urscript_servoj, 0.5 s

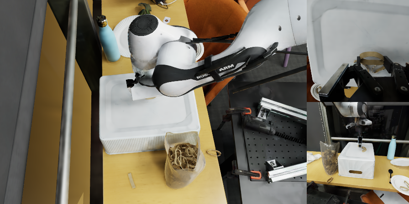R joints -7 34 0 -90 0 124 69, 690 -87 202, 0 0 -100, 97 25 0, 56. Camera 640 332 985, 4 -44 -90, -100 -6 -1
servoj([-0.1264, 0.5866, 0.0023, -1.5735, -0.0074, 2.1633, 1.2025])
rq_move(94)

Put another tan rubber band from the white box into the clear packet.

servoj([-0.1270, 0.5926, 0.0022, -1.5528, -0.0069, 2.1494, 1.2020])
rq_move(211)
